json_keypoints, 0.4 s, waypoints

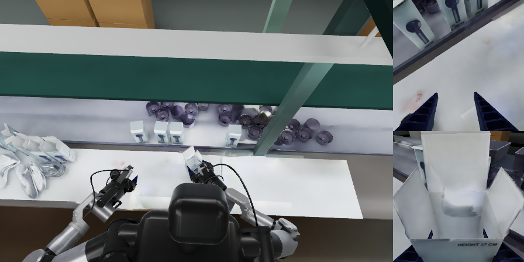R 396 3 145, 74 62 -26, 64 -77 1, 68. L 324 318 151, 73 -24 -64, -48 -85 -23, 50. Camera -16 -16 1304, 47 1 -89, 4 -100 1
{"right": {"points": [306.6, -71.1, 175.9, 367.1, 37.1, 144.6, 424.0, -30.5, 145.3]}, "left": {"points": [236.0, 346.2, 227.9, 307.1, 287.8, 143.2, 340.4, 347.5, 159.1]}}

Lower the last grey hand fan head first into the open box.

{"right": {"points": [298.8, -52.3, 175.2, 379.3, 41.1, 144.1, 420.6, -32.8, 144.0]}, "left": {"points": [187.2, 378.0, 204.8, 269.9, 330.5, 123.8, 290.8, 396.8, 137.2]}}
